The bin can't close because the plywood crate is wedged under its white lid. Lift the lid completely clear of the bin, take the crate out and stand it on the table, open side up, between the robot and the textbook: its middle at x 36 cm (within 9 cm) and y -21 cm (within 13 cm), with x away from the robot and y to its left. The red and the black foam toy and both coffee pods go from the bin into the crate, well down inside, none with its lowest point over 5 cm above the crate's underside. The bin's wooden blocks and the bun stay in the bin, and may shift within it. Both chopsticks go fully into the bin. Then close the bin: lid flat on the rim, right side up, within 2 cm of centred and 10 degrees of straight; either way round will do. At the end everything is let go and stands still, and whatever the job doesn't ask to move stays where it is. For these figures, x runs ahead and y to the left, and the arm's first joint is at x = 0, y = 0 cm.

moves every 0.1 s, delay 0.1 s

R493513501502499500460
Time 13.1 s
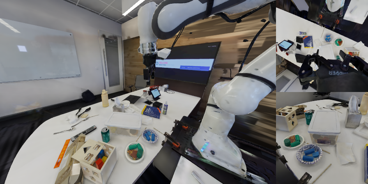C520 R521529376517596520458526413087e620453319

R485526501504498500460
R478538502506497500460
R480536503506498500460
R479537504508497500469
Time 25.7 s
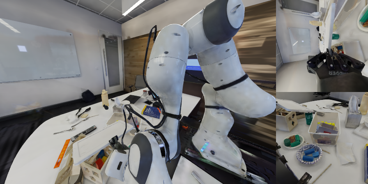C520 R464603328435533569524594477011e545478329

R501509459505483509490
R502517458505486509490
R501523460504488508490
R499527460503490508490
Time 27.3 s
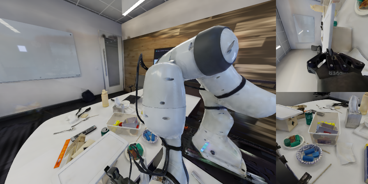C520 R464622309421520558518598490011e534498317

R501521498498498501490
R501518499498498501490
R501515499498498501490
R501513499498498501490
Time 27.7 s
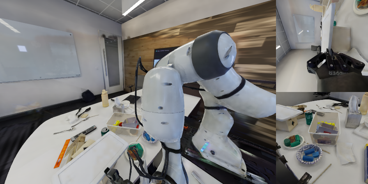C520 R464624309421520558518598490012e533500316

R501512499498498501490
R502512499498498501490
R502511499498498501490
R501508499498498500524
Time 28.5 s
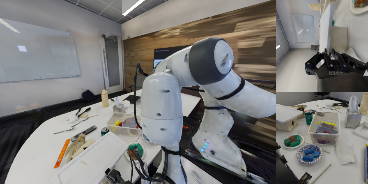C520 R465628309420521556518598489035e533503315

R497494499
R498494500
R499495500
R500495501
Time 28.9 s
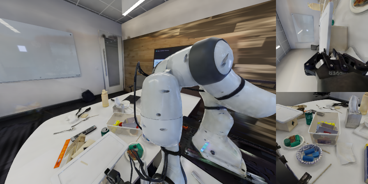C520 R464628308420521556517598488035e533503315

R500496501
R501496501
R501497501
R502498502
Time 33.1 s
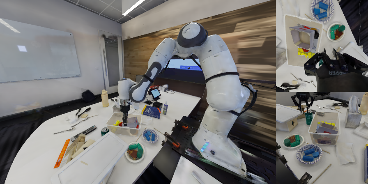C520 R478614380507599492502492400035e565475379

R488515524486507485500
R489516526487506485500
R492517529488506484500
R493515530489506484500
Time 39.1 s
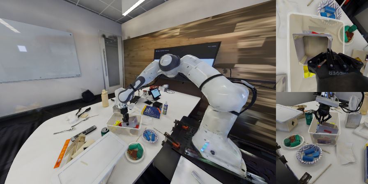C520 R478634402526593474485478404006e555501393

R516429497
R532435498499503498494
R545441497500506498494
R541456495499506498494
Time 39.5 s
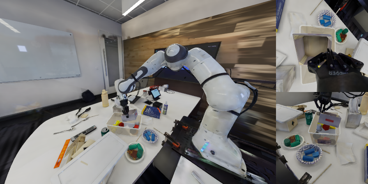C520 R481615403526593475483479404006e561489390

R531469495499504498494
R519481493
R509489490
R504492490
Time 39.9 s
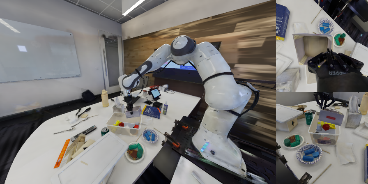C520 R489609404527593476480481404006e566481388

R501492493
R501492496
R501493499
R501495500
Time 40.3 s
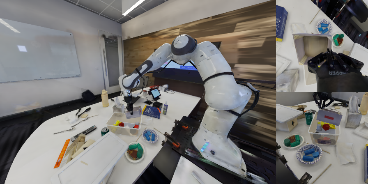C520 R489608402526593474479479404006e567480388

R501497500
hold
hold
hold
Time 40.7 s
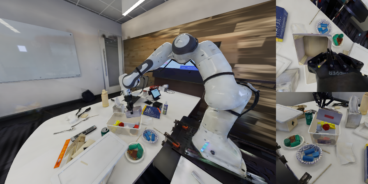C520 R489607402526593474479479405006e568479387

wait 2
R515501504502503500494
R529501508504506500494
R542501512506510501494
R535501511506510501494
R537503512509513502494
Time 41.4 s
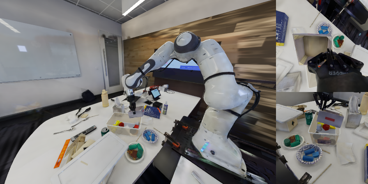C520 R498608404525593474474480406006e572476386

R538507512511516502494
R538509512511517502494
R542510512512519502494
R543510513512520503494
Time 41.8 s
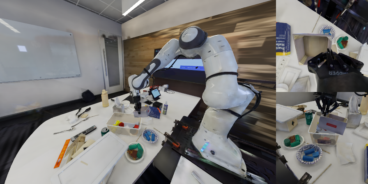C520 R509611407521595477461487409006e578470384

R536507511511518503494
R537507511511519503494
R538507511512521503494
R531506510511518503494
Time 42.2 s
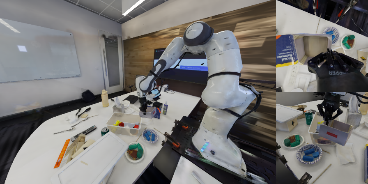C520 R521614410516597482445494417006e582466380

R533508511511519504494
R534509512511520505494
R529508512510517504494
R532512513510518504494
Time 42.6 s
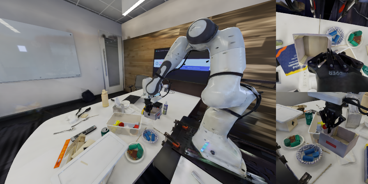C520 R532618413511599487431498428006e585463378

R532515515510518504494
R529515515509517504494
R530518515508516504494
R529521516508516505494
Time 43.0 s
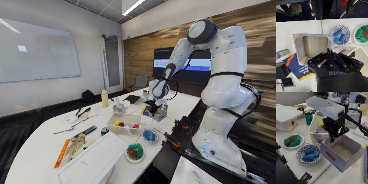C520 R543622416506599492419500441006e588463378

R530525518508516505494
R519522513506512504494
R517526512504508503494
R516529513504506503494
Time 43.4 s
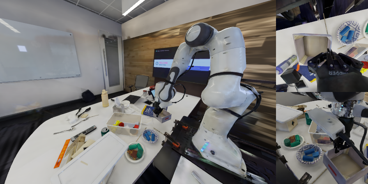C520 R554628420503600497412501452006e589465382

R520534516503505503494
R516530514503504502494
R515534514502502502494
R511536515
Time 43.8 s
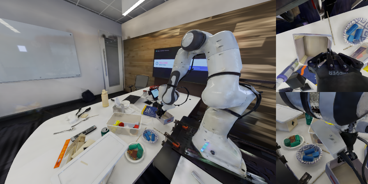C520 R562635423501600498410500457006e589470388

R509536516
R508535516
R506531515502498500494
R501528512502497500494
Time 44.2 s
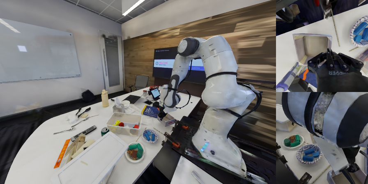C520 R566642425500600498409500459006e588475394

R497525510502496500494
R495523509502496501494
R495521508502496501494
R496520508502497501494
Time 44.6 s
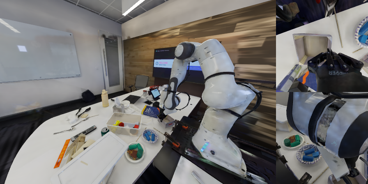C520 R566647425500600498409499459006e586480397

R497519508503497500494
R496518508503497500494
R496516507502497500494
R495513507502497500494
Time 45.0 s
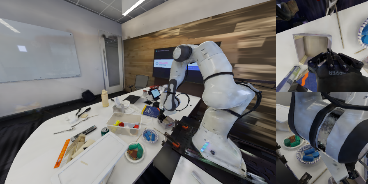C520 R567650425501600498409500458006e584482399

R496510508502498501494
R496509507502498501494
R497508507502498501494
R497508506502498501494
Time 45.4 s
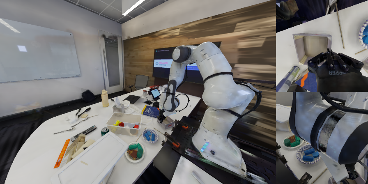C520 R566651426500600498409500458006e583484399

R498507505502498500494
R498506503501498500524
R498503502501499500524
R498501501500500500523
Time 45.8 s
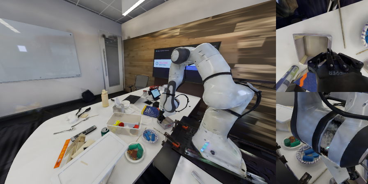C520 R566653427500600500410500456014e582485400

R500499500500501500515
R501499499500501500506
hold
hold
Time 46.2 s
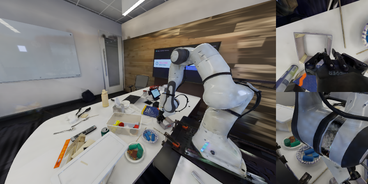C520 R566653428500600500410500456030e582486400

hold
R500499498
hold
hold
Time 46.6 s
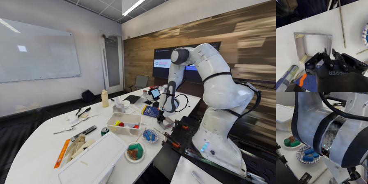C520 R566653427500600500410500457030e582485400

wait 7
R500476501
R500454501
R487439497
R476431492499502499500
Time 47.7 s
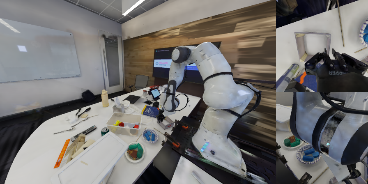C520 R563647428499600501410499457030e584480396

R467441488498504498500
R463456485498505498500
R462470483498506498500
R475483486498505498500
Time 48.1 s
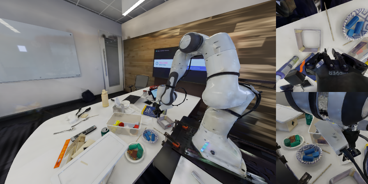C520 R551632426498600502409499459030e586470387

R473489487497506497528
R469491488497507497528
R461491489498508498526
R467492494498507498517
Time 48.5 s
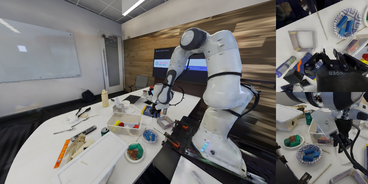C520 R542630422498600501406499465049e583468383

R465493494498507498509
R463493494498508498500
R457494493498509498500
R466496494498507498500
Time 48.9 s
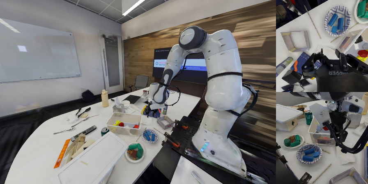C520 R531628420498600502404499471057e578468380

R463497493497507498500
R461499493497509498500
R456500492497510498500
R464503493497508498500
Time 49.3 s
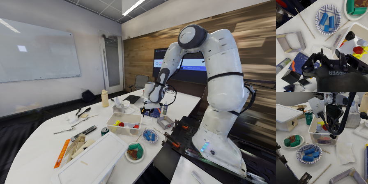C520 R520625418498600502402499478057e574468378

R462505492497508498500
R460507492497508497500
R455507492497510497500
R464507495497508498500
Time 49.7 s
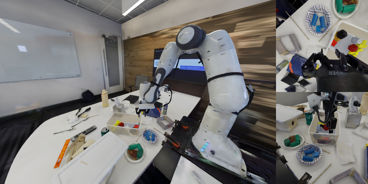C520 R509625415498600502401499485057e569470376

R462508495497508498500
R461508495497508498500
R456508494497509497500
R465508496497507497500
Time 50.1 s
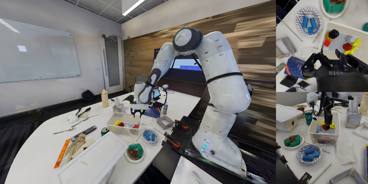C520 R498626412498600502400498492057e564473375

R463508495498508497500
R461509495498508497500
R455509493498509497500
R464508495497507498500
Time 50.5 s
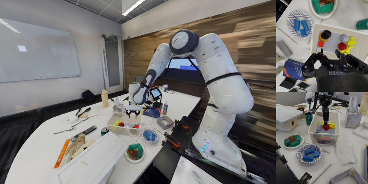C520 R487626410498600502400498499057e558476374

R462509494497507498500
R461510494497507497500
R458510494497508497500
R464509495497506497500
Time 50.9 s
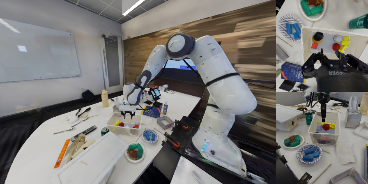C520 R476627408498600502400498505057e553480373

R467511495497505498500
R472512496497505498500
R476512497497504497500
R479511497497504497500
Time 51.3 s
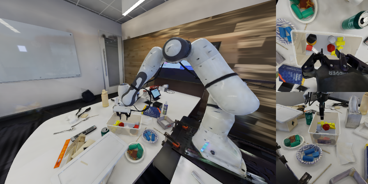C520 R467628406498600502400498509057e549485372

R481510497497503497500
R484509497497503498500
R487508498497503498500
R488508498497503497500
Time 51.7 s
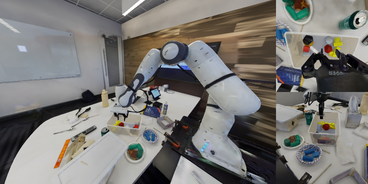C520 R462630406498600502401498510057e546488372

R489507498497503497500
R489507497497503497500
R492506497497502498500
R495506497497502498500
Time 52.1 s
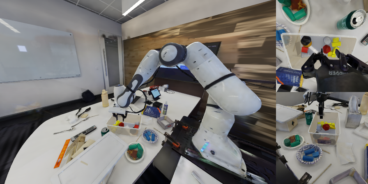C520 R460630405498600502401498512057e545490371

R497505498497501498500
R498505499497501497500
R498504499497501497500
R499504498497501497500
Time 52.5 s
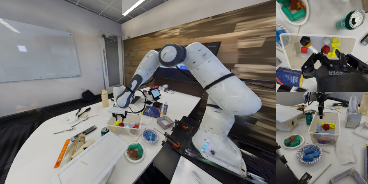C520 R459631405499600501401499512057e544490371

R498504498
R498503499
R499502500
hold
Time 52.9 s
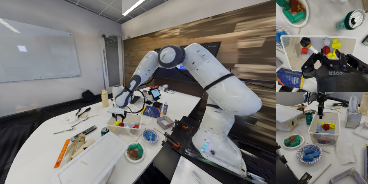C520 R459632405501600500401501514057e543492372

hold
hold
hold
hold
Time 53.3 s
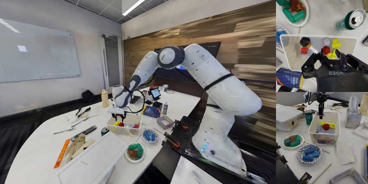C520 R459632405501600499401501513057e543492372

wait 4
R502511495501500503500
R504522490501501506500
R504534486502501510500
R505541483502501511500
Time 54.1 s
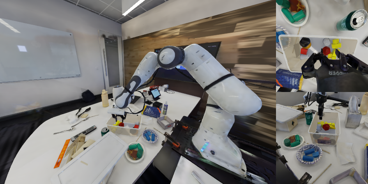C520 R459635404498600500401498512057e542494372

R503547487501501509500
R499548492501501506500
R494546498501501504500
R492532501501501504500
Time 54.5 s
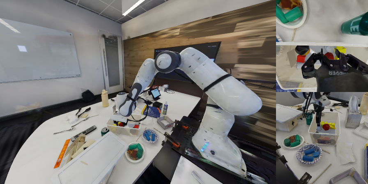C520 R462649400493600500401493512057e540499373

R489519502502501504500
R500500500500500500500
hold
hold
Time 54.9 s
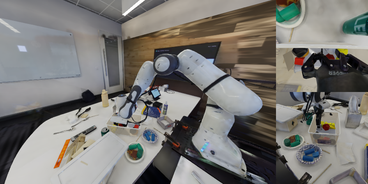C520 R461650400492600500401492512058e539501373

hold
R500498500
R498495500
R495495501500500500495
R493495501500501500495
R491495501
R492497500
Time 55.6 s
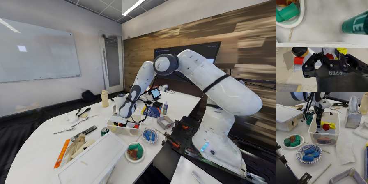C520 R460649401492600500401493512052e539501373

R494498499
R495499499
R497500499
R497500499
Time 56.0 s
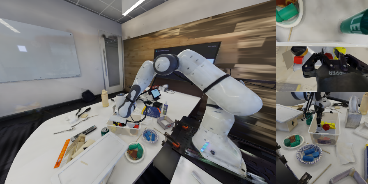C520 R459648401493600500401493512052e539501373

R497501498
R497501498
R498501499
hold
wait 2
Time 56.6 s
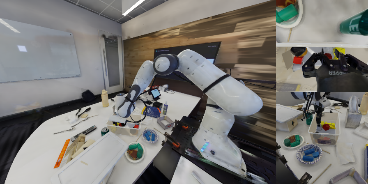C520 R458648401493600500401493512052e539501373

hold
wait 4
R501488501501501500500
R502477501
R501493501
